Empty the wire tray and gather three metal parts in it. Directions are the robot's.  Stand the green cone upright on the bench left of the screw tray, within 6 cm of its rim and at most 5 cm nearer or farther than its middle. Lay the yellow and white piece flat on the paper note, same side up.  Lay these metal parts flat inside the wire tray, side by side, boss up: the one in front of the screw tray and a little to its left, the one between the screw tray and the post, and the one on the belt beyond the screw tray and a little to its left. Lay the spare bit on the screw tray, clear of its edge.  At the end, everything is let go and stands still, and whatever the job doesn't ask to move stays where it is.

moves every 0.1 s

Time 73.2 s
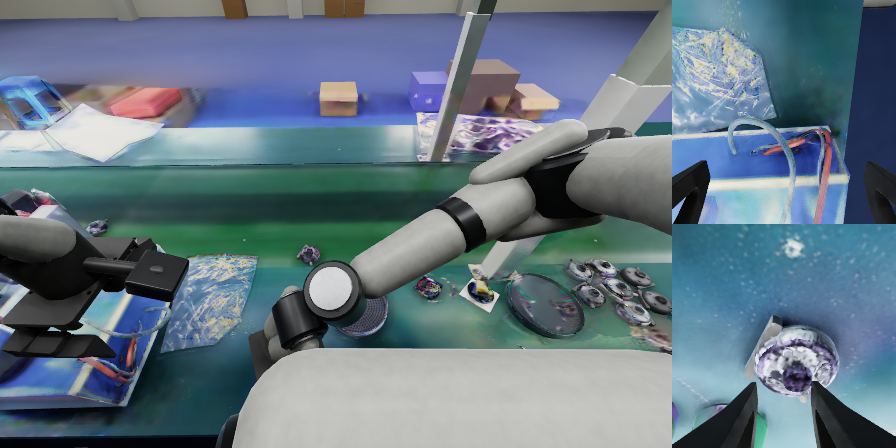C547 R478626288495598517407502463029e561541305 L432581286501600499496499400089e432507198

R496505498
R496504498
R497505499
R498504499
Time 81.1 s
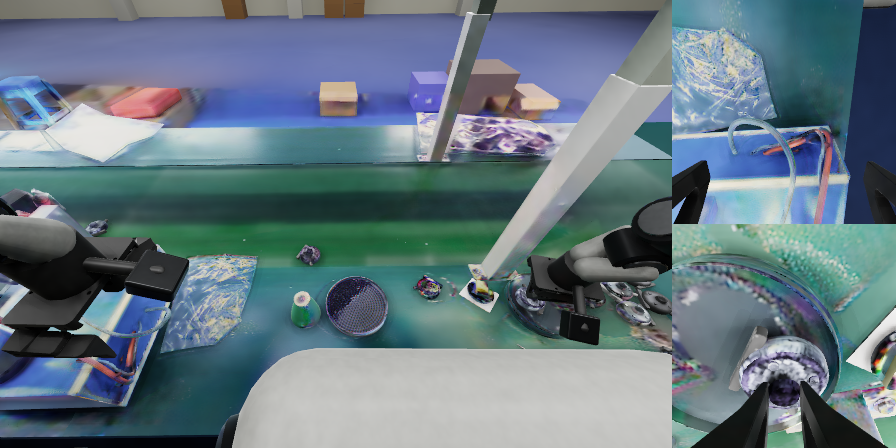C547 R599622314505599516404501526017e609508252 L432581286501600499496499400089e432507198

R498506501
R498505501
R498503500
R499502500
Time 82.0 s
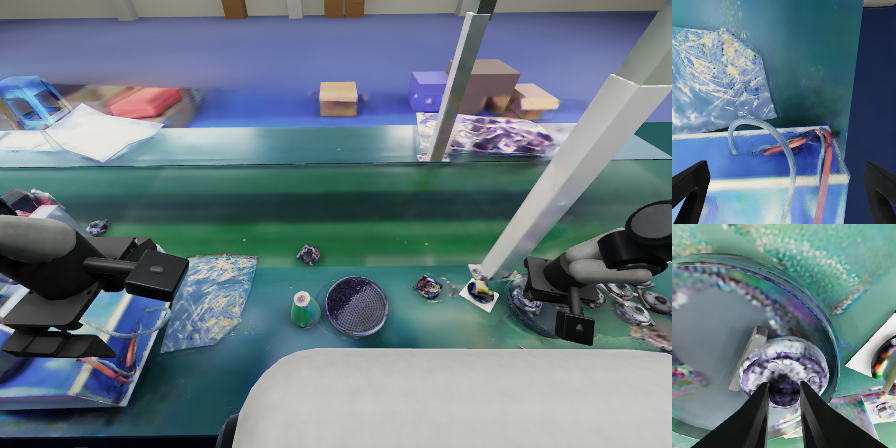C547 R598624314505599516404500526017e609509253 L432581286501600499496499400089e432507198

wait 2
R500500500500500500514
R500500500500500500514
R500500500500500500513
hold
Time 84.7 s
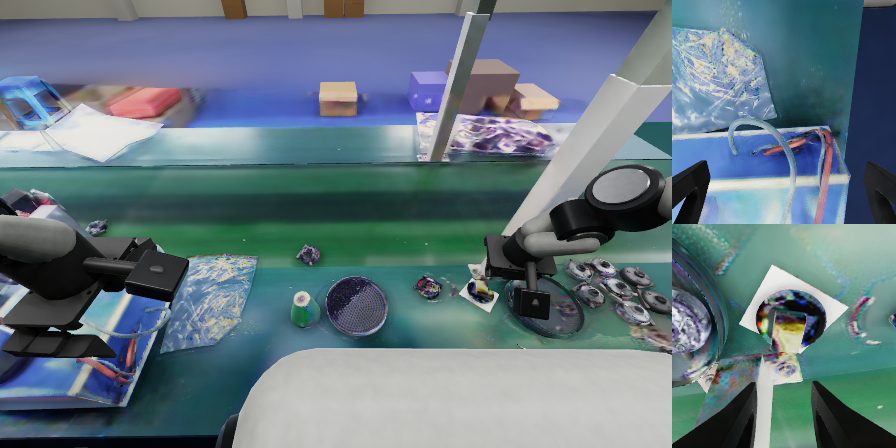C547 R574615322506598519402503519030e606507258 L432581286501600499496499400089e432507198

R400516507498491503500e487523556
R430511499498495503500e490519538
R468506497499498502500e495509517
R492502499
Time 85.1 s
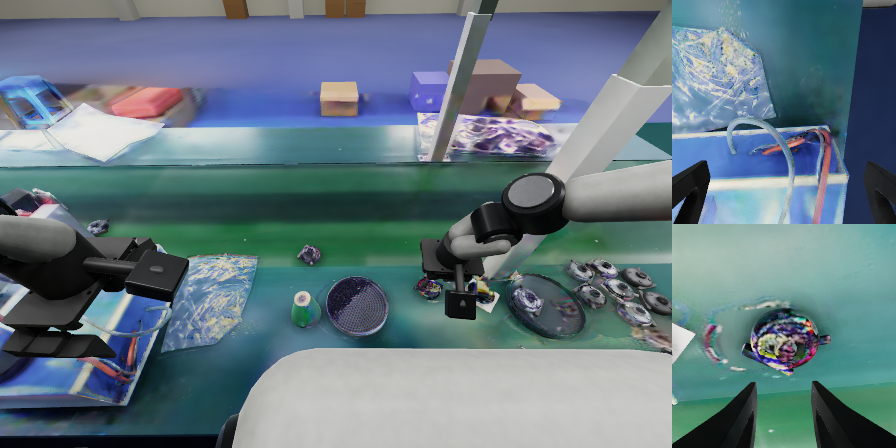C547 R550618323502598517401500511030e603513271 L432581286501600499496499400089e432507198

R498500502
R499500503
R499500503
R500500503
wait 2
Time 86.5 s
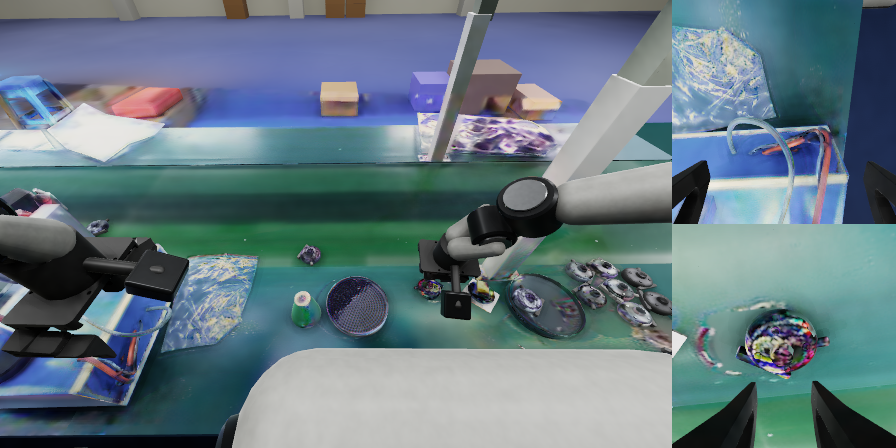C547 R550620324502598518401500513030e603514273 L432581286501600499496499400089e432507198

R500506500
R500505500
R499506499
R500506499
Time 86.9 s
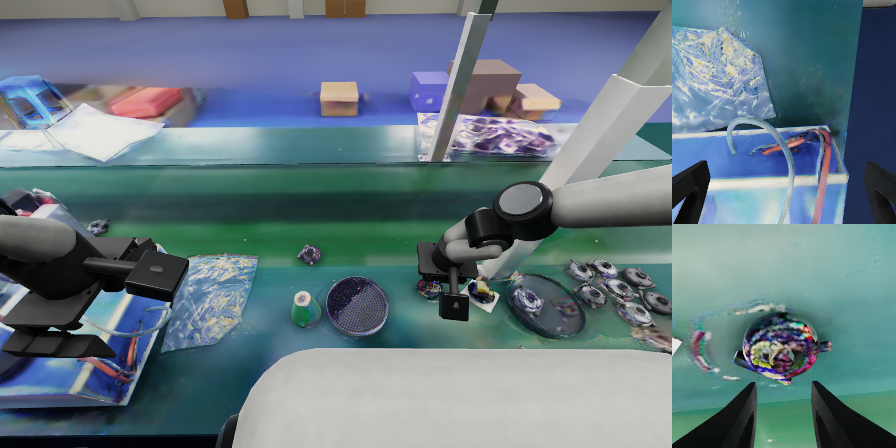C547 R550622324502598518401500513030e603516274 L432581286501600499496499400089e432507198

R500506499
R499506500
R499506500
R499506499
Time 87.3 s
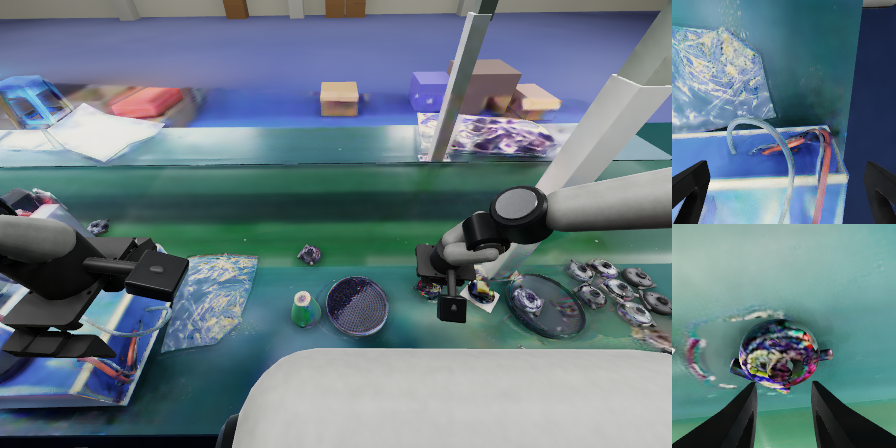C547 R550624324502598518401500513030e603517275 L432581286501600499496499400089e432507198

R500506499
R500506499
R500506499
R500506499
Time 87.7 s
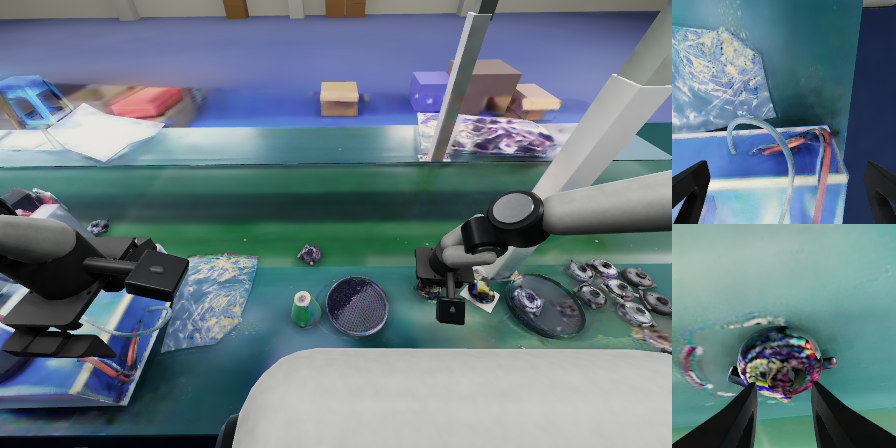C547 R550626324502598518401500513030e602518276 L432581286501600499496499400089e432507198

R500506499
R500504499
R500502499
hold
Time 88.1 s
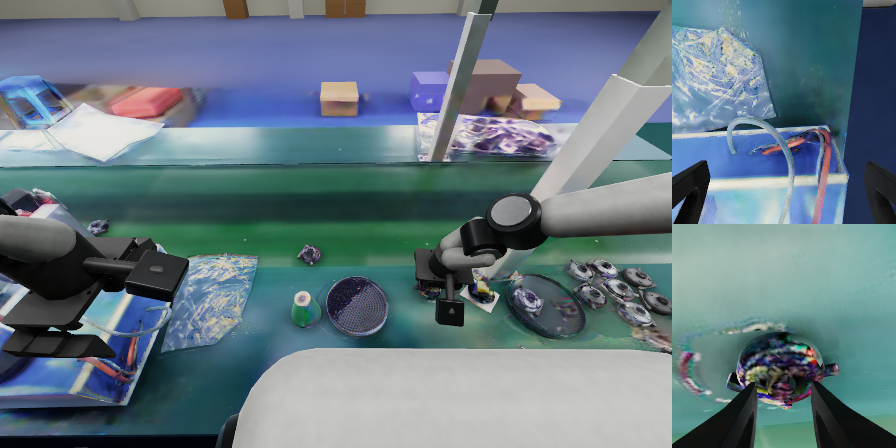C547 R550627324502598518401500513030e602519276 L432581286501600499496499400089e432507198

hold
R500501499500499500470
R500500499500499500470
R500500499500500500483
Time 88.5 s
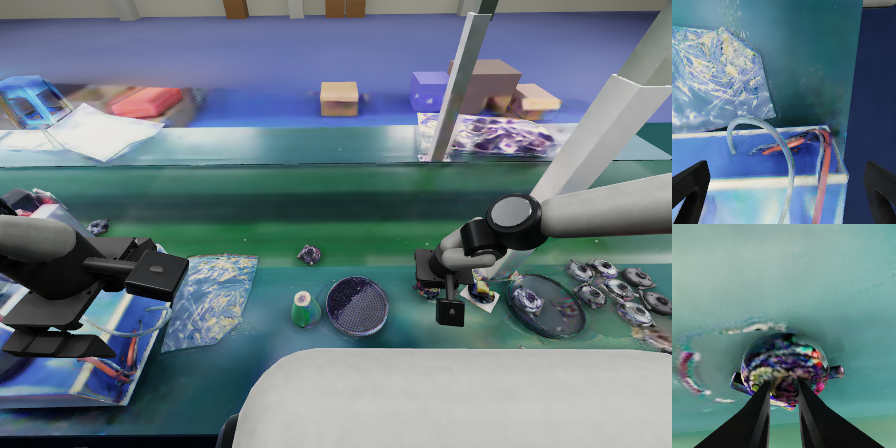C547 R550627324502598518401500512015e602519276 L432581286501600499496499400089e432507198

R500500499500500500485
R500500499500500500485
R500500499500500500485
R500490499
R501479499
R513470492
R526466487
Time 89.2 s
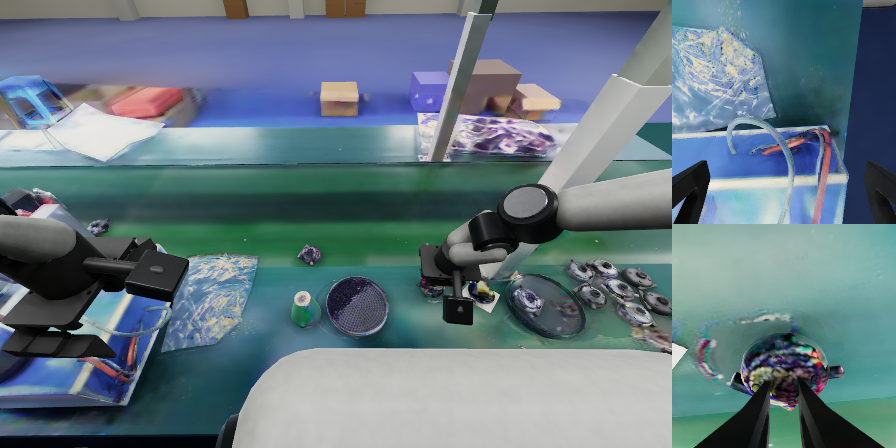C547 R552621322502598518401500512015e604514271 L432581286501600499496499400089e432507198

R535468484
R535470481
R520481490
R507491499
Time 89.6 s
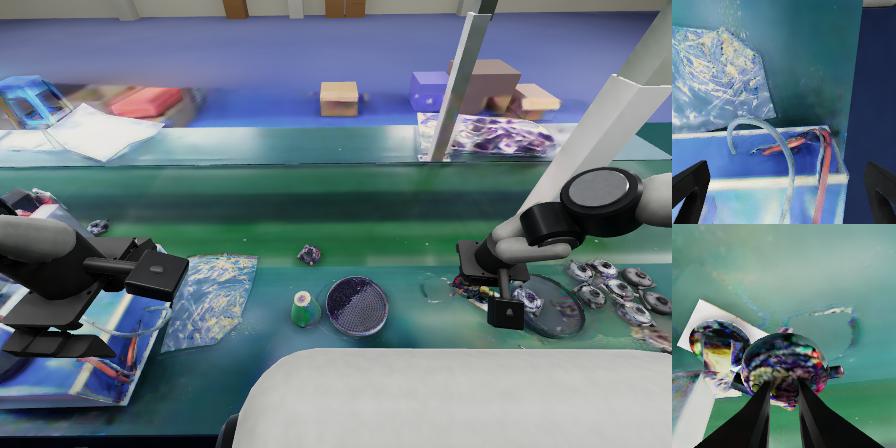C547 R563612316503598518401500514015e607507257 L432581286501600499496499400089e432507198

R498497500
R498497499
R498498499
R498498499
R498499498
hold
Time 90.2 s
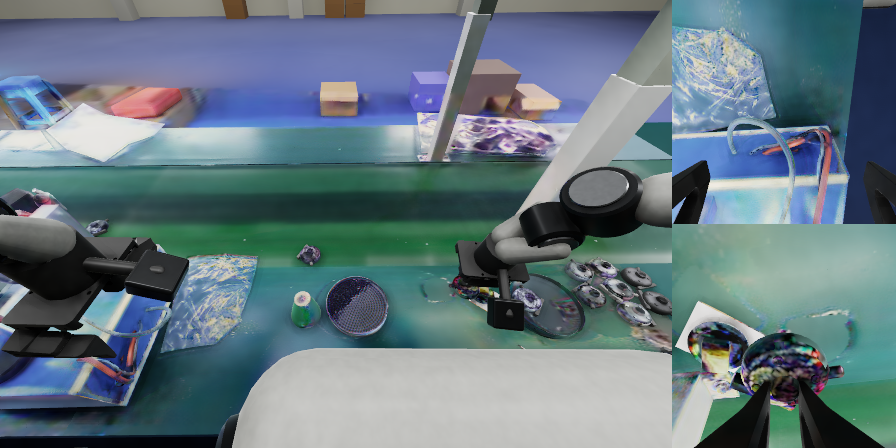C547 R563612316502598517401500513015e607507257 L432581286501600499496499400089e432507198

hold
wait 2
R506499502501499500490e501500497
R520501506502498501490e504501491
R541503507504499502490e507502482
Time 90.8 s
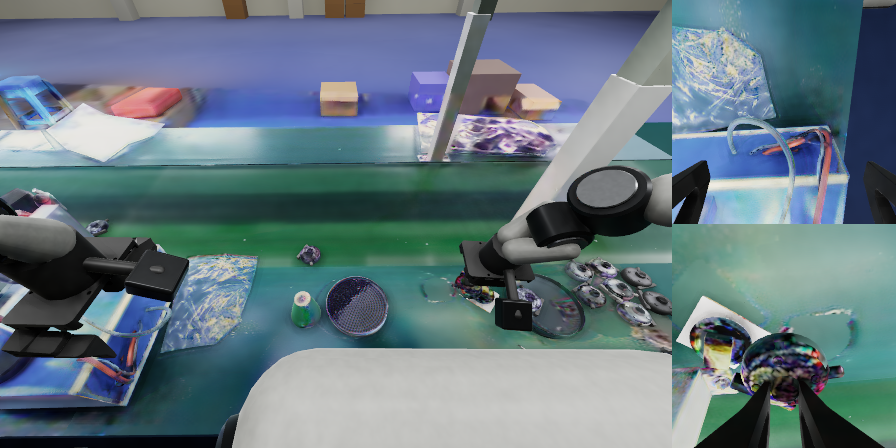C547 R564611316500598519400499509015e607507255 L432581286501600499496499400089e432507198

R563505505505500501490e509502473
R576509490e509503468
R580509478498501498490e507502468
R576507470496501498490e504500471
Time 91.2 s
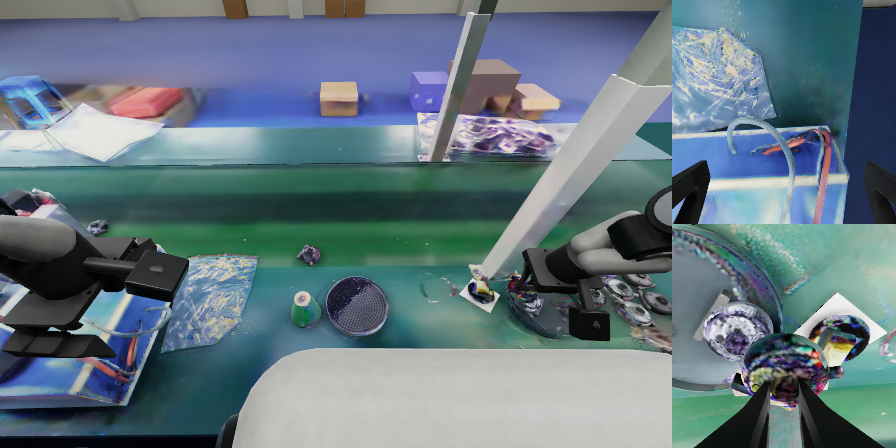C547 R594613312499598522400498506015e610507243 L432581286501600499496499400089e432507198

R563506467495502498490e501499476
R541503476496503498490e500499485
R517502489e500500494
R504502497
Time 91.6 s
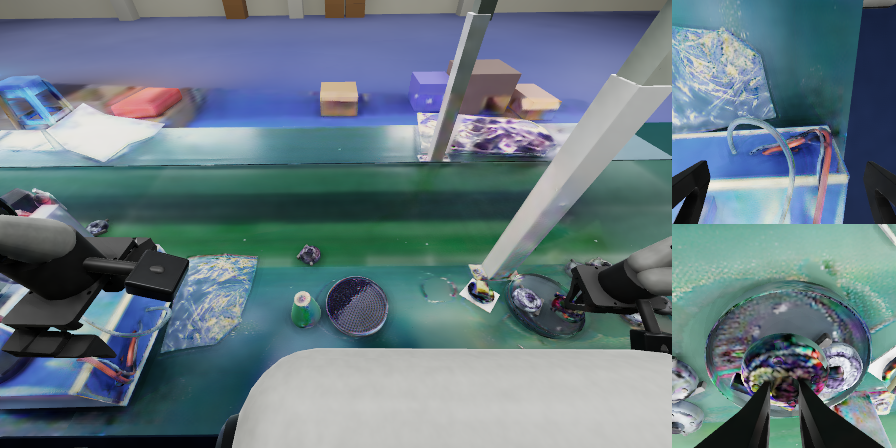C547 R608614304502598518400500508015e610507237 L432581286501600499496499400089e432507198

hold
hold
hold
hold
R502502500
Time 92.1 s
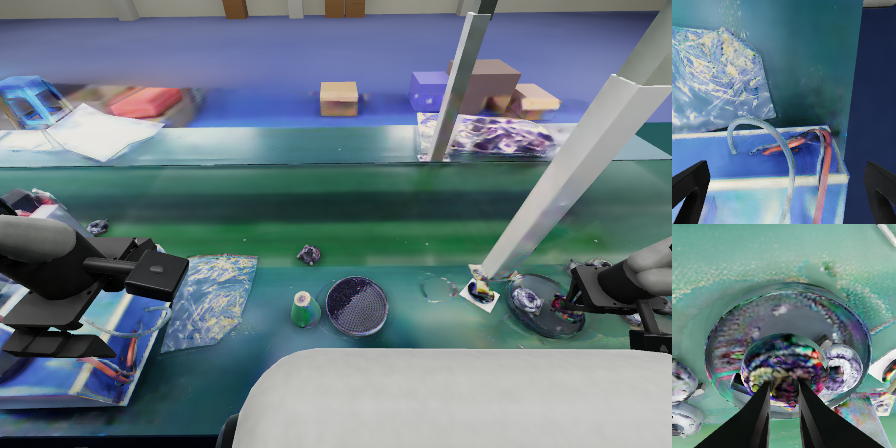C547 R608615304502598518400500508015e610507237 L432581286501600499496499400089e432507198

R502504500
R502505501
R503505501
R503505502
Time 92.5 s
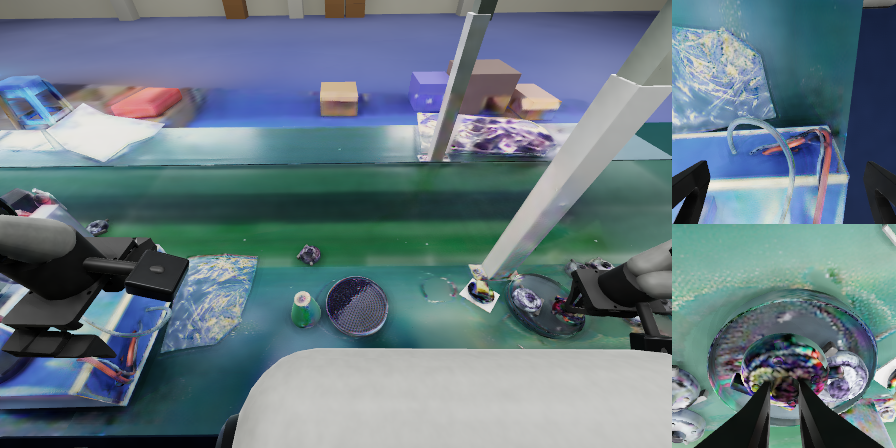C547 R608616304502599517400500508015e610508238 L432581286501600499496499400089e432507198

R502506502
R502506502
R501506502
R501506501
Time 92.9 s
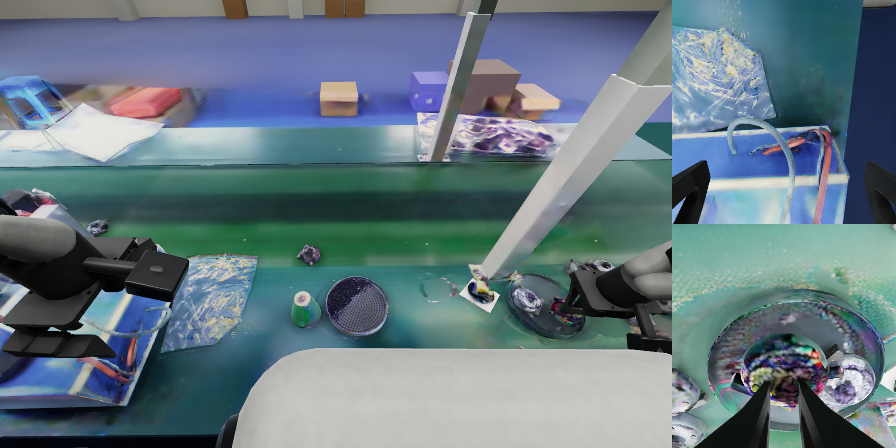C547 R609618304502598517400500508015e611508239 L432581286501600499496499400089e432507198

R500506501
R500506501
R500506502
R501506501
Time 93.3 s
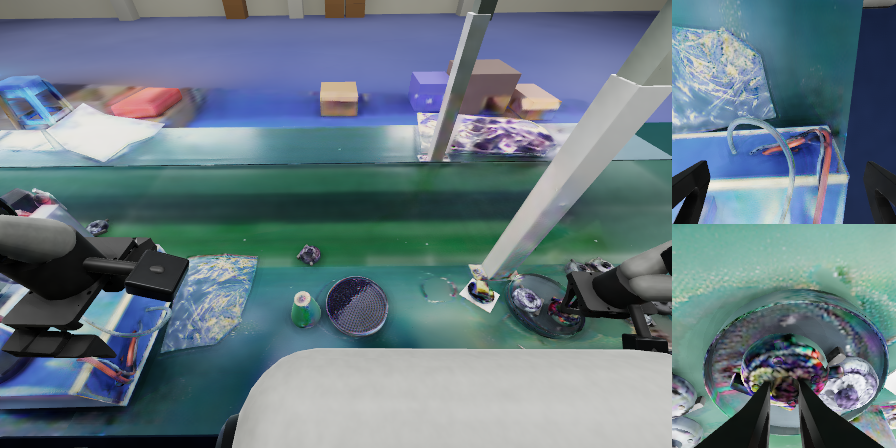C547 R609619305502598518400500508015e611509240 L432581286501600499496499400089e432507198

R501507500
R500507500
R500507500
R499506500
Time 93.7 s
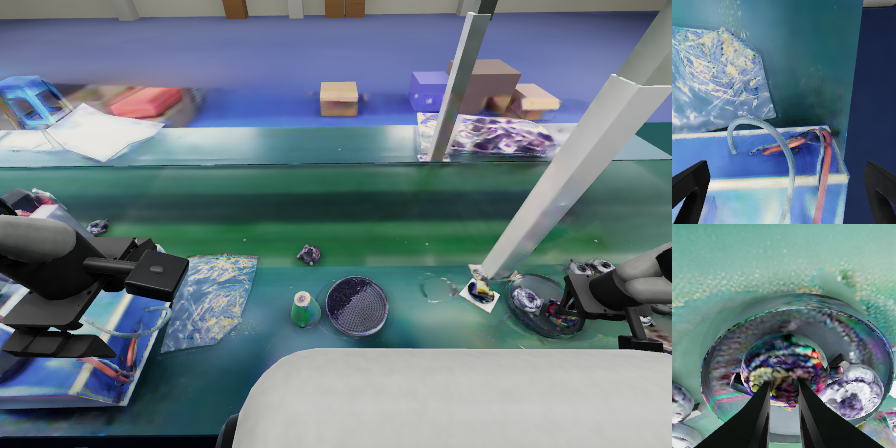C547 R609621305502598518400500508015e611509241 L432581286501600499496499400089e432507198

R498506499
R497506498
R497506499
R497506499
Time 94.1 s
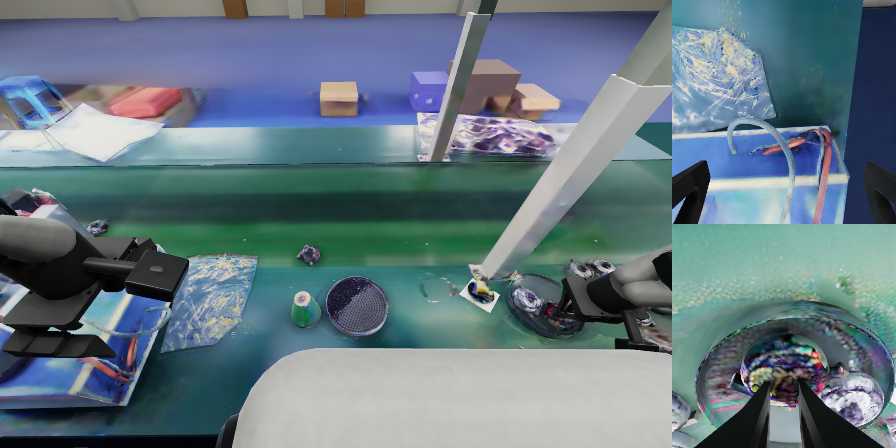C547 R608623304501598518400500509015e611510242 L432581286501600499496499400089e432507198

R497505499
R499504499
R499503500
R499502501
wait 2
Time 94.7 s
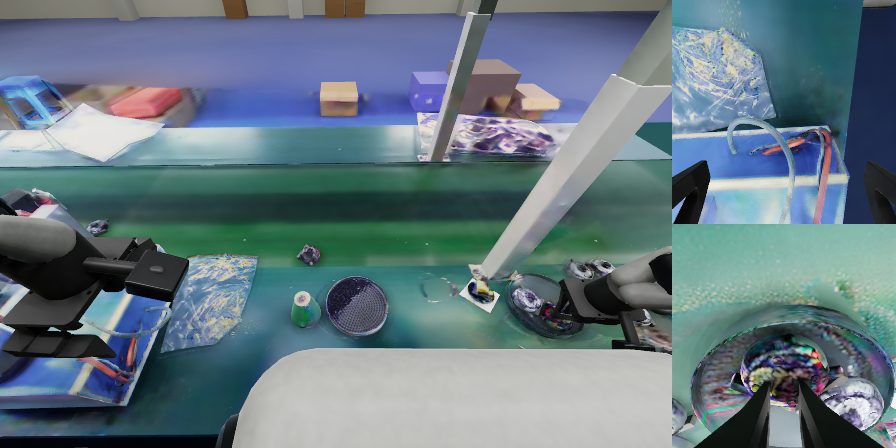C547 R608624304502598518400500509015e611510242 L432581286501600499496499400089e432507198

hold
hold
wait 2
R500500500500500500514
R500500500500500500514
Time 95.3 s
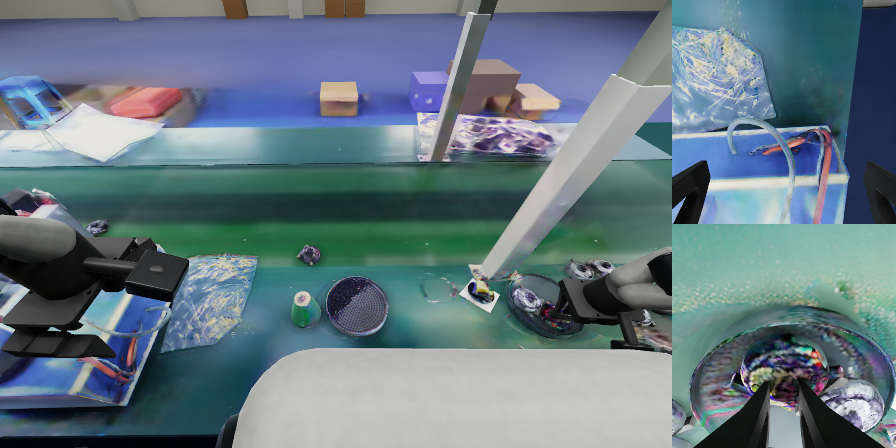C547 R608624304502598518400500508016e611510242 L432581286501600499496499400089e432507198

R500500500500500500512
hold
hold
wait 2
R497492498499499500500
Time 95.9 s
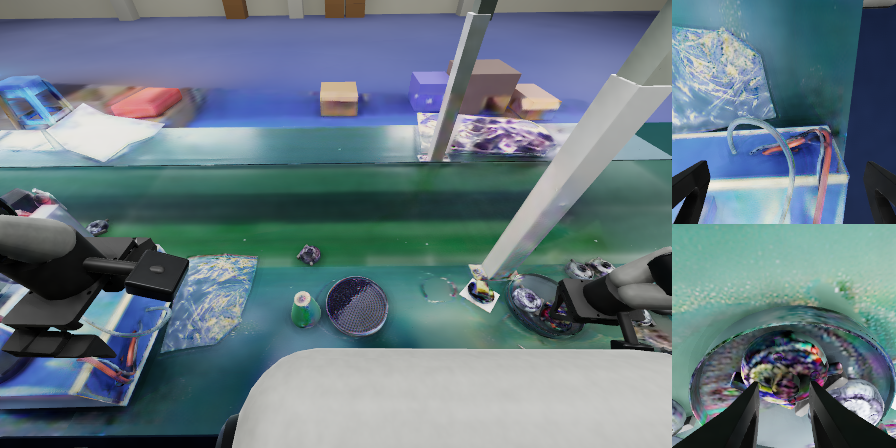C547 R608624304502598518400500508027e611510242 L432581286501600499496499400089e432507198

R495484496498498500500
R489480490495492500500
R489478487494489499500
R485480486494487500500
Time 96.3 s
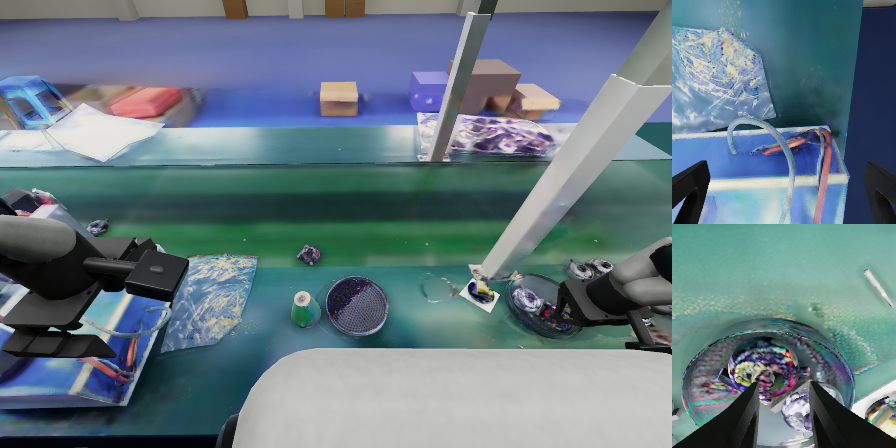C547 R603618299501599510400501496027e611508239 L432581286501600499496499400089e432507198

R483480486493487500500
R484481485493487500500
R483481486493486500500
R490488492496492500500
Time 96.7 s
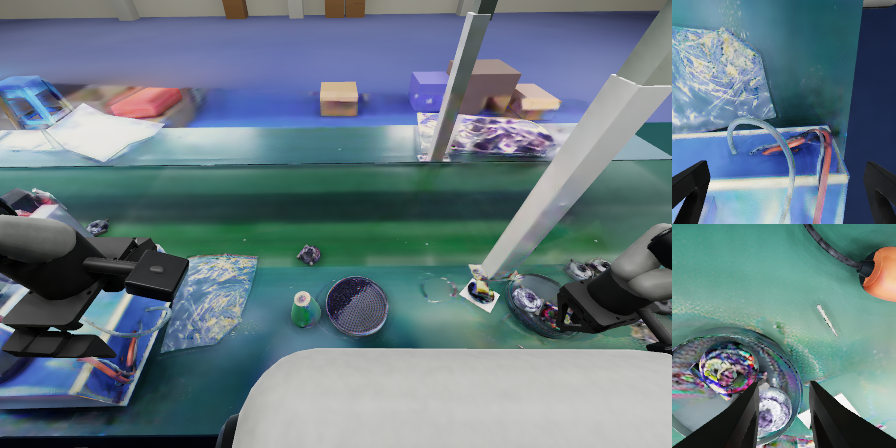C547 R597612294501600501402501478027e610506237 L432581286501600499496499400089e432507198

R497494498
R500498499
R500498499
R500498499
R500498499
R500498499
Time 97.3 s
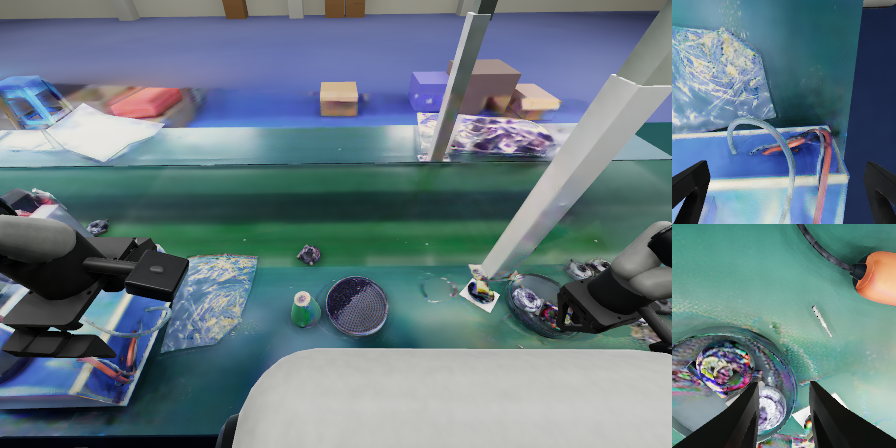C547 R597611294500600500403501477027e610506237 L432581286501600499496499400089e432507198

hold
hold
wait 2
R498503499500499500500
R496507498500498500500
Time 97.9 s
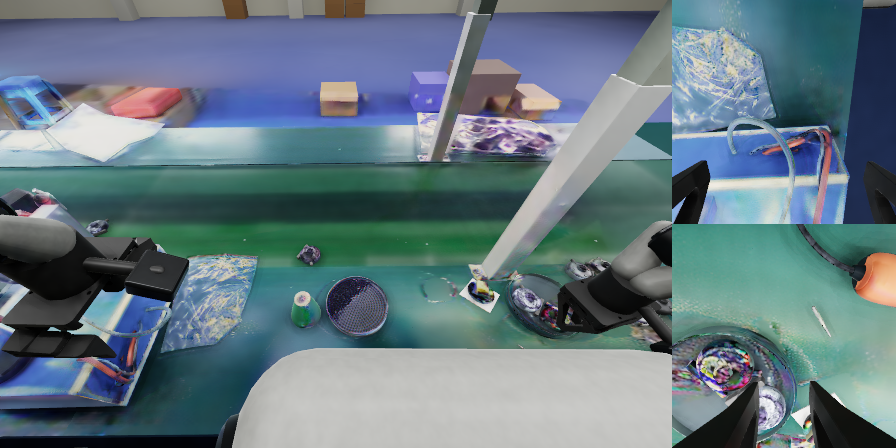C547 R597611294501600500403501477027e610506237 L432581286501600499496499400089e432507198

R494510498
R494509499500498501500
R494509498
R495511498500498500500
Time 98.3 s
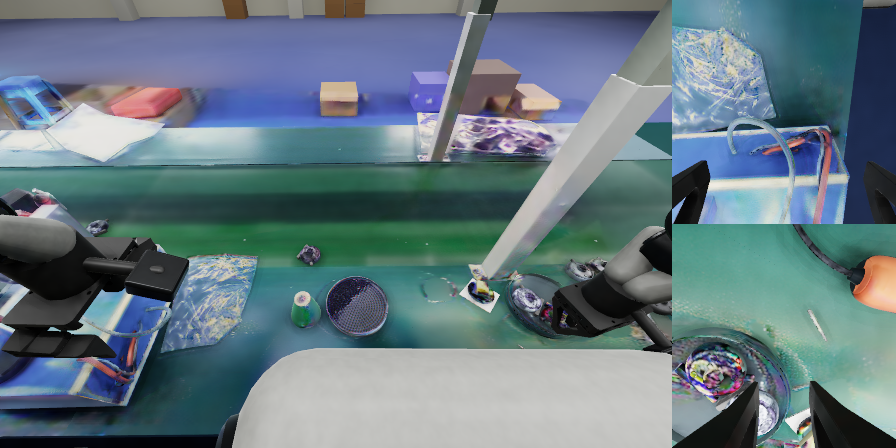C547 R595613293500600500403500474027e610507238 L432581286501600499496499400089e432507198

R494512497
R495510498500498500500
R496510498
R495510499501498500500
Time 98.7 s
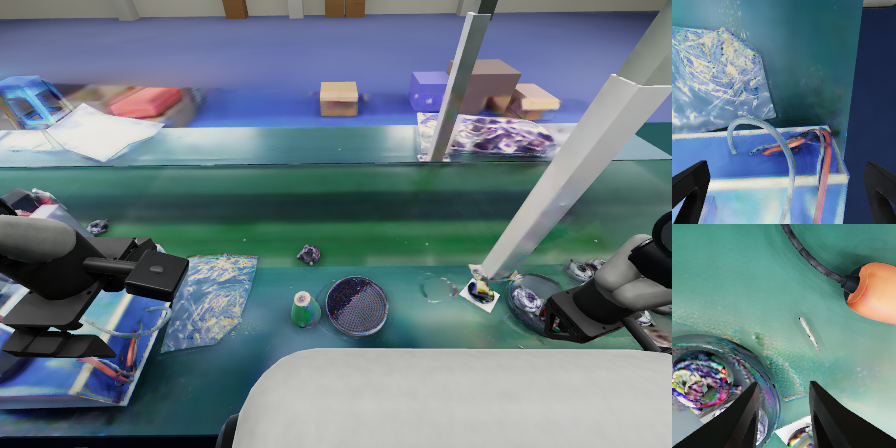C547 R593616292500600500404500472027e610507240 L432581286501600499496499400089e432507198

R494511498500497500500
R495510498
R495510498
R496511497500498499500
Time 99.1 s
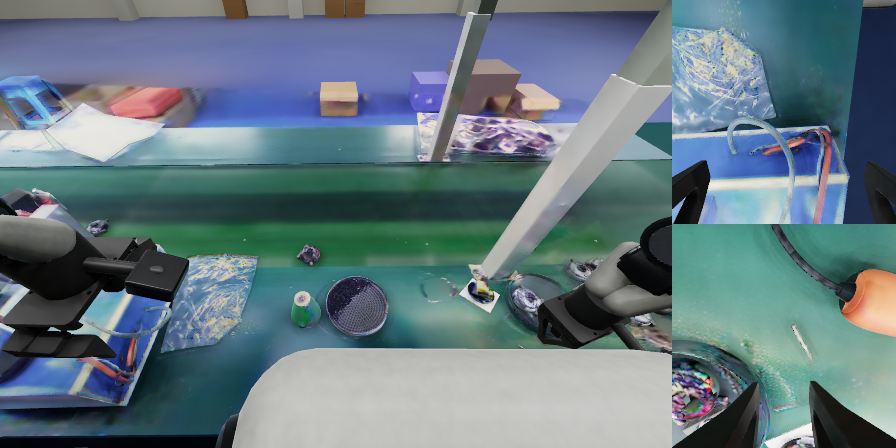C547 R592619292500600500405500470027e610508241 L432581286501600499496499400089e432507198

R494511497
R494510499501498500500
R495510499
R496511498
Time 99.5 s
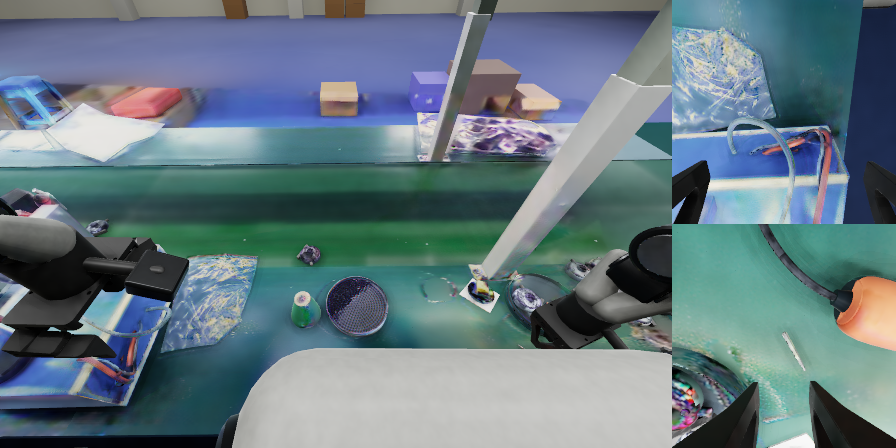C547 R590622291500600501405500468027e611509243 L432581286501600499496499400089e432507198

R497511498500499500500
R498510499
R498508499
R500507500
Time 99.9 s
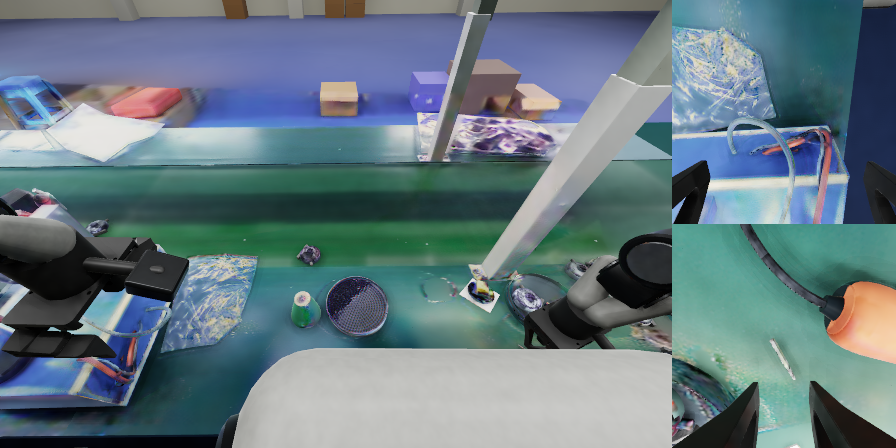C547 R588625290499600500406499466027e611510245 L432581286501600499496499400089e432507198

R501508500
R502509500
R502509500
R502508500
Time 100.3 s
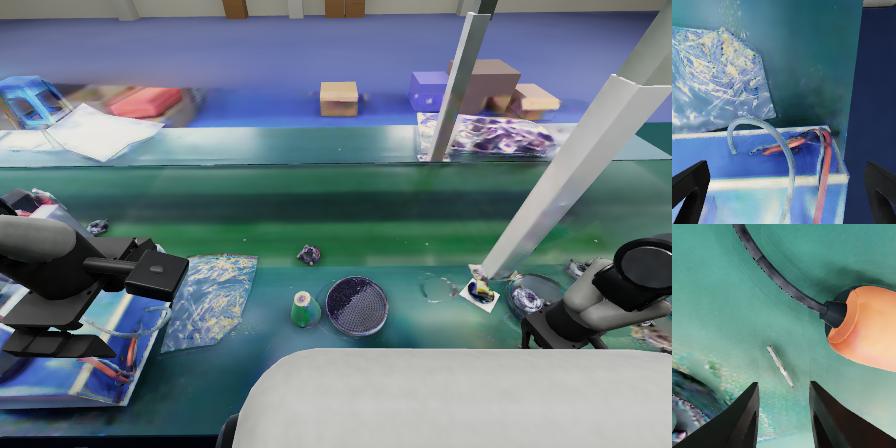C547 R588627290499600500406499466027e611511247 L432581286501600499496499400089e432507198

R502508500
R502508500
R503508500
R503508500
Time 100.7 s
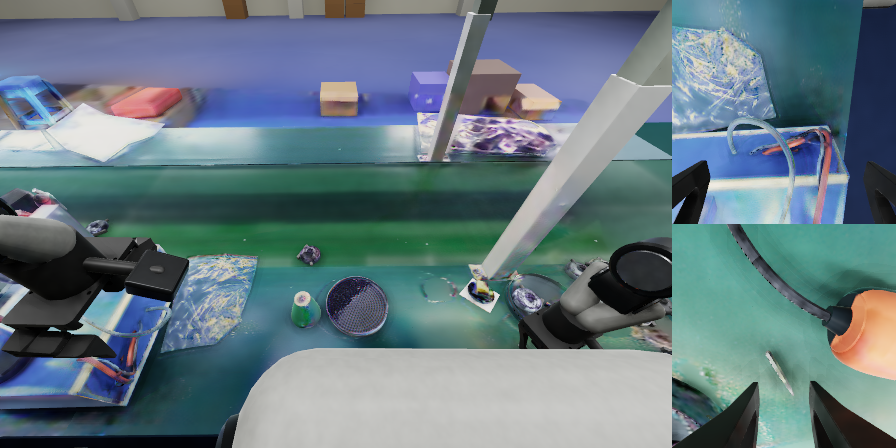C547 R588629290499600500406499466027e611512248 L432581286501600499496499400089e432507198

R503508500
R502508500
R502508501
R502506501
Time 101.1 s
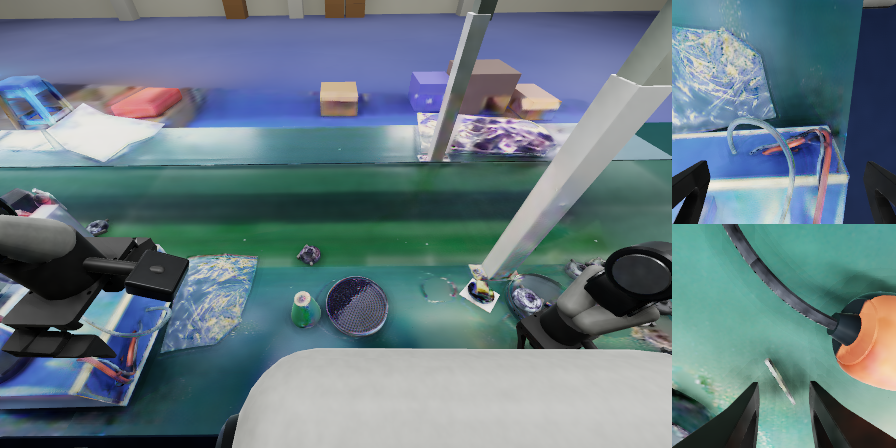C547 R588631290499600500406499466027e612513249 L432581286501600499496499400089e432507198

R503504500
R502503501
R502503501
R502503501
R502503501
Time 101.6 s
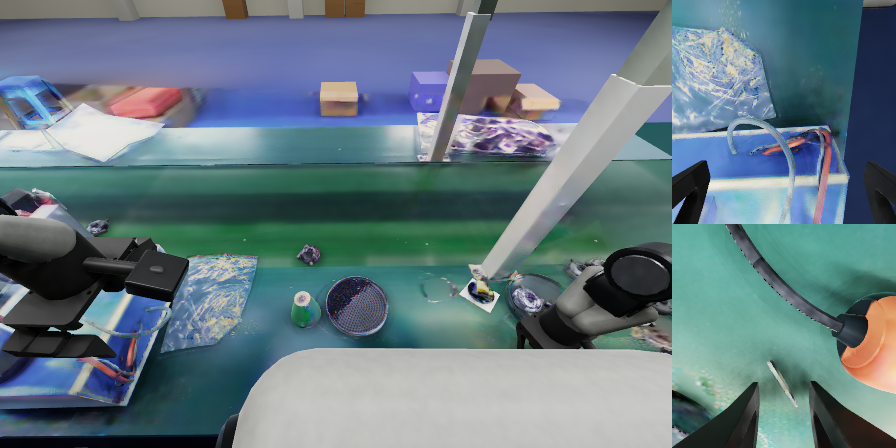C547 R588631291499600500406500466027e612513250 L432581286501600499496499400089e432507198

R502502500
hold
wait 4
R500502500
R500503500
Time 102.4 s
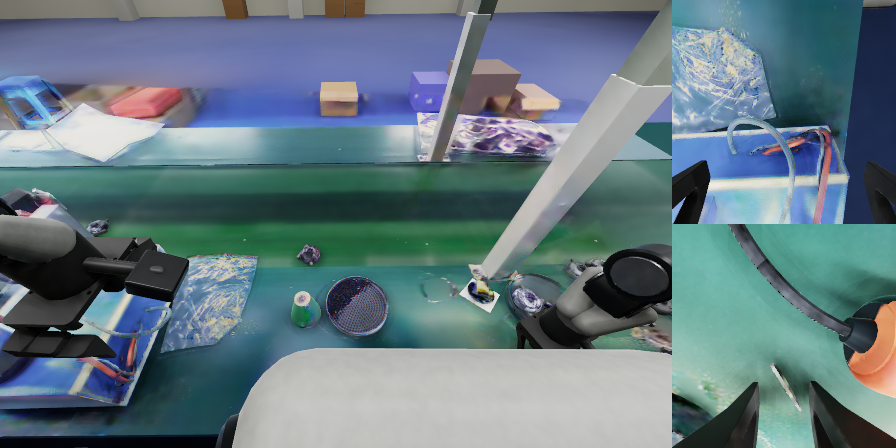C547 R589632291500600501406500467027e612513250 L432581286501600499496499400089e432507198

R500504499
R500504499
R500501499
R500499499
R500497499
R500500500
hold
R500498500
R500497500
R500498500
hold
R499498499
R499498499
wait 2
R500499499500500500472
R501499499500500500472
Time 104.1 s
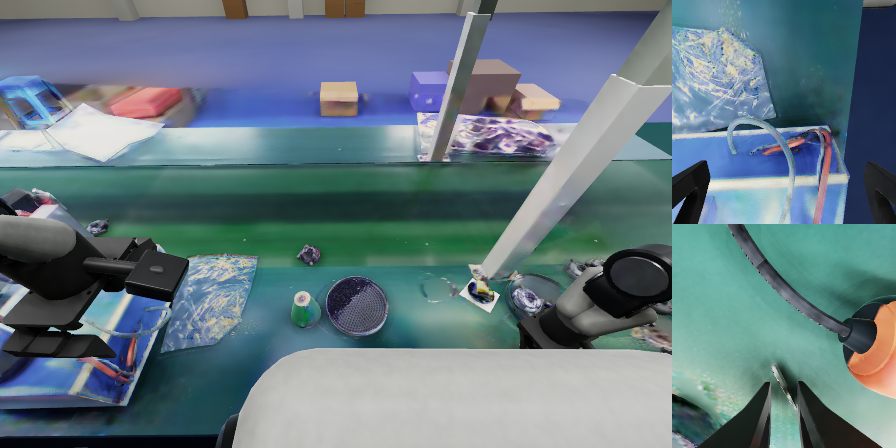C547 R589632291500600501406500467008e612513250 L432581286501600499496499400089e432507198

R501499499500500500485
hold
hold
hold
R499488501
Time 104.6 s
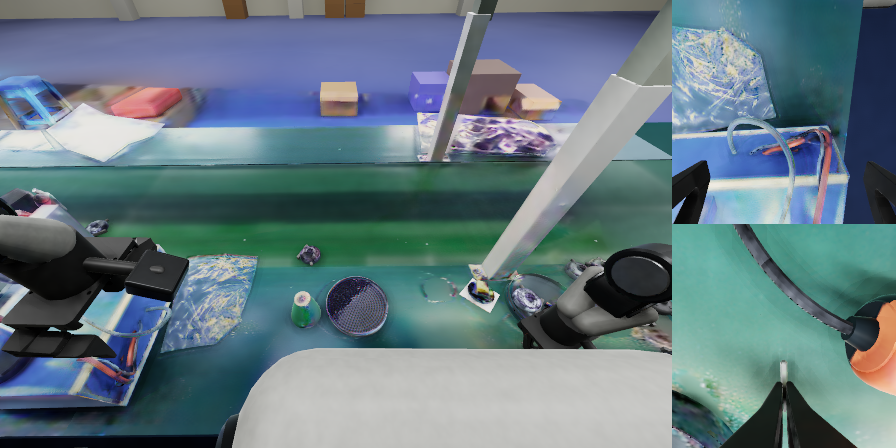C547 R589631290500600500406500467002e611513249 L432581286501600499496499400089e432507198

R498477502
R489469514
R482468524501502501498
R486480521
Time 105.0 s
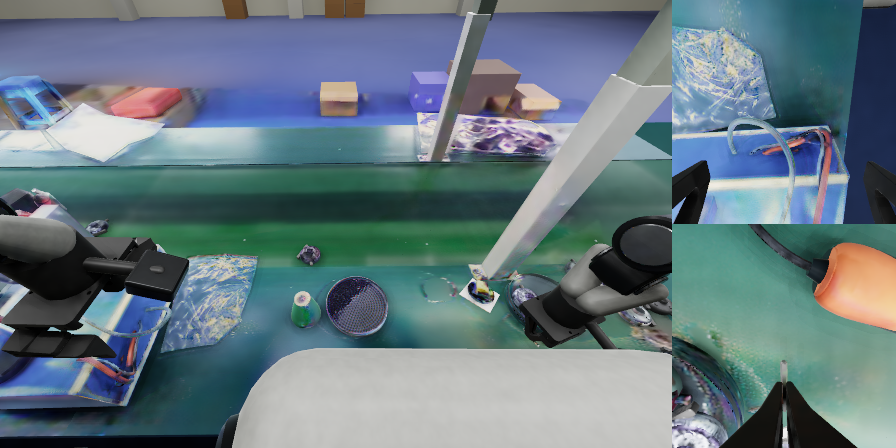C547 R586621295500600501405500469002e611510247 L432581286501600499496499400089e432507198

R492493508
R498500499
R497500498
R497500499
R497500499
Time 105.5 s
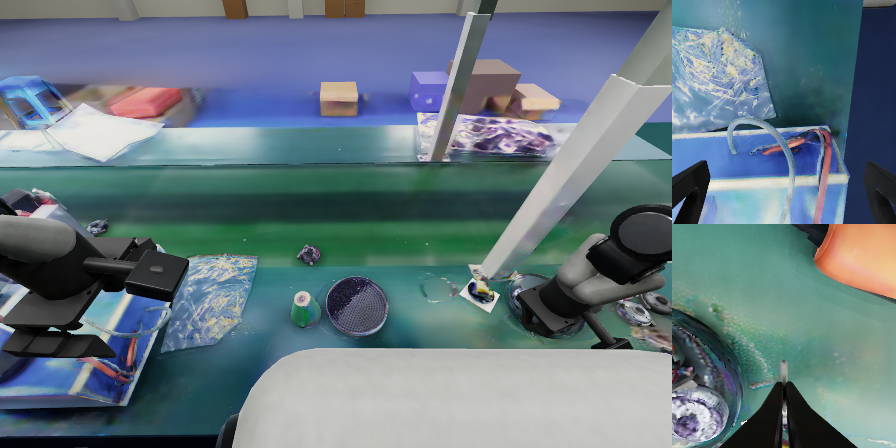C547 R585620297500600502405501468002e611509247 L432581286501600499496499400089e432507198

R498500499
hold
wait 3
R496500503e500501504
R487501511501499500498e499502512
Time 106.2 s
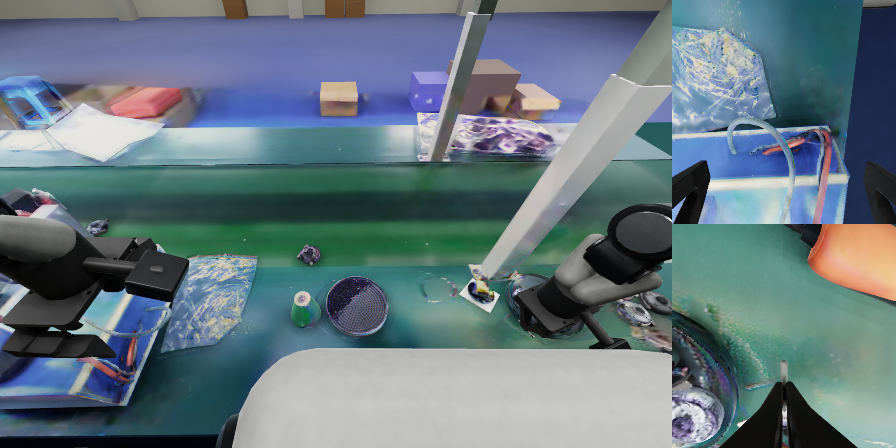C547 R584620297500600501405500468002e610510249 L432581286501600499496499400089e432507198

R472503521503498501498e497504524
R458504532505498502498e493507535
R446504538505498503498e489509543
R437503538505499502498e484510549
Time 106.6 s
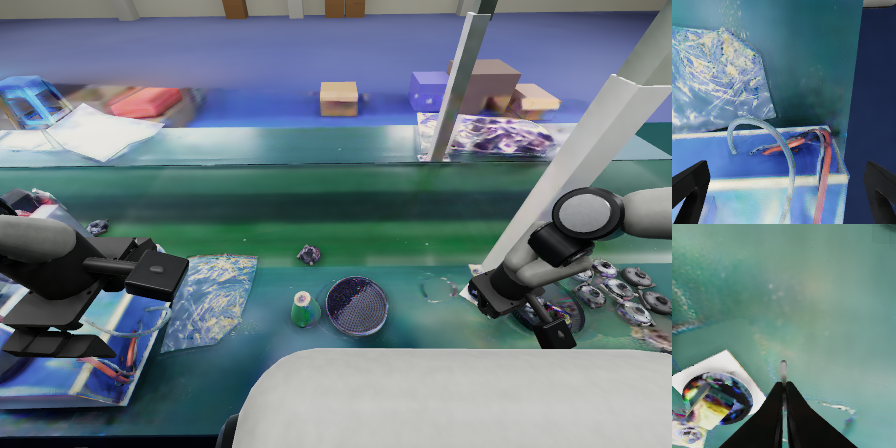C547 R566621308498600505406500466002e607512263 L432581286501600499496499400089e432507198

R428503532504500502498e478512551
R422502523e472513551
R420500516500500501498e467513549
R421499506499500500498e463513545
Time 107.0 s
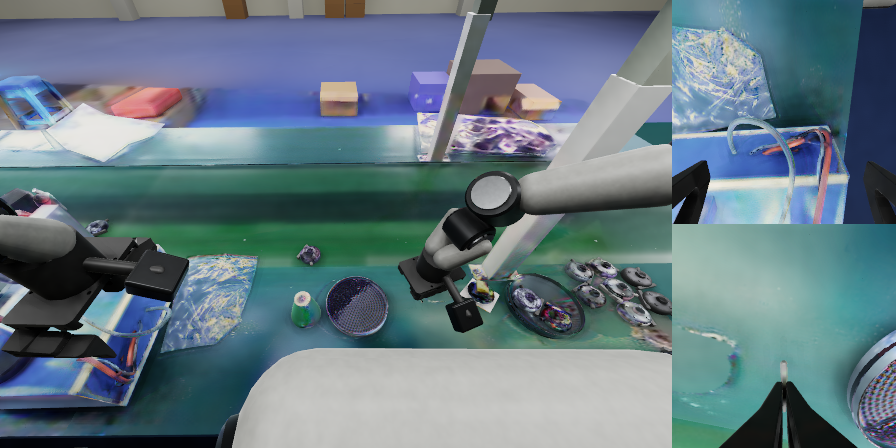C547 R536622316497600506406499466002e597517282 L432581286501600499496499400089e432507198

R427497499498501500498e462512539
R437497492497501499498e464511531
R449496491497501498498e468509524
R461497491497501498498e475507517
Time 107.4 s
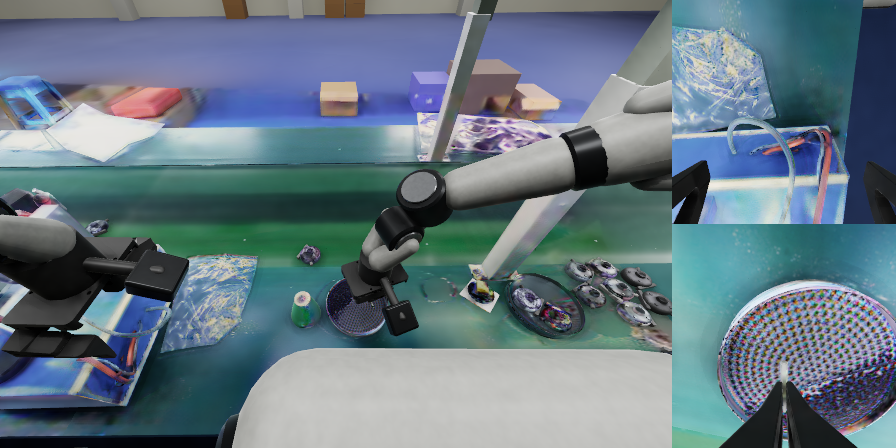C547 R513620312500600501406500466002e584520294 L432581286501600499496499400089e432507198

R476498496e484505510
R490499502e494502504
R498500505
R500500506
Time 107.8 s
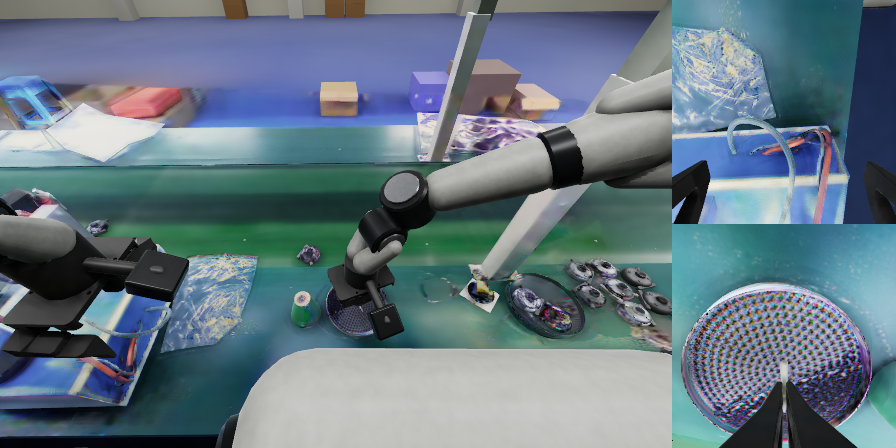C547 R509620310500600500406500466002e581521296 L432581286501600499496499400089e432507198

R499500505
R499500505
R499500505
R500500504
R500500503
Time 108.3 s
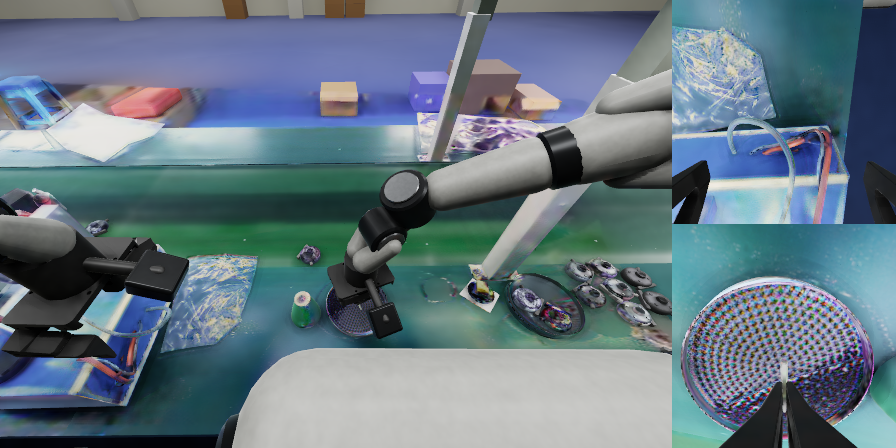C547 R508620311500600500406500467002e581521296 L432581286501600499496499400089e432507198

hold
hold
hold
hold
R500503501
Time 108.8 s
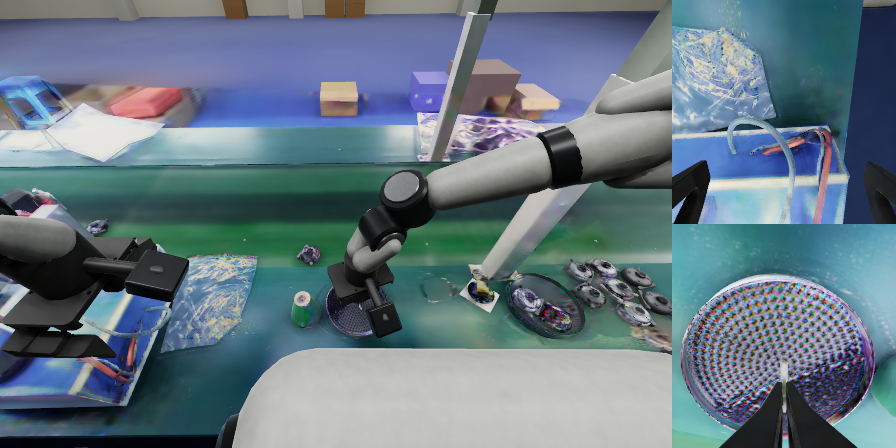C547 R508620311500600501406500467002e581521296 L432581286501600499496499400089e432507198

R500505502
R500507502
R499507501
R499505501
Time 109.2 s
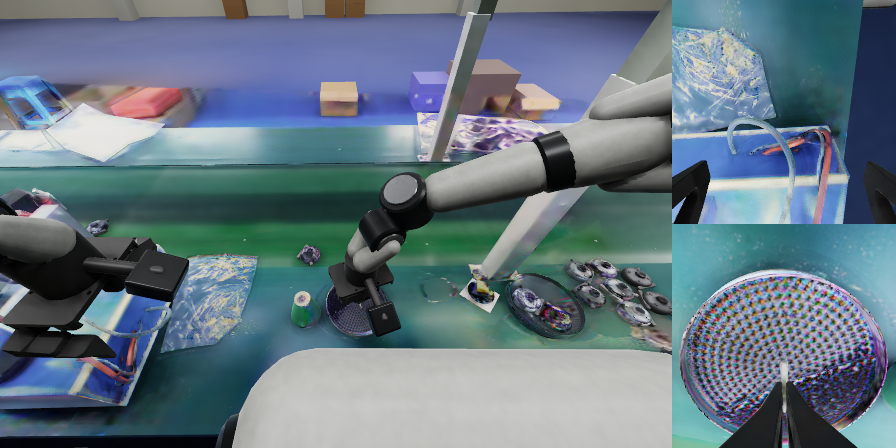C547 R509622313501600501405501468002e581523297 L432581286501600499496499400089e432507198

R498504500
R498505499
R498506499
R499506499
